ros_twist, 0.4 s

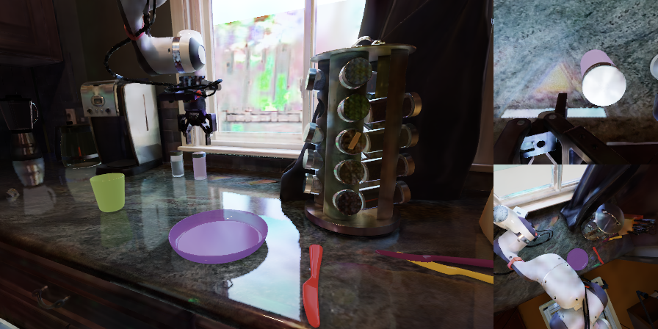R 694 128 122, 1 -1 -100, 4 100 -1, 75. Camera -36 -393 252, 88 41 -23, 42 -91 -3

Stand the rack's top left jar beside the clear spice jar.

twist: {linear: {x: -0.050, y: -0.108, z: 0.071}, angular: {x: 0.00, y: 0.01, z: 0.00}}
gripper: {position: 0.074}
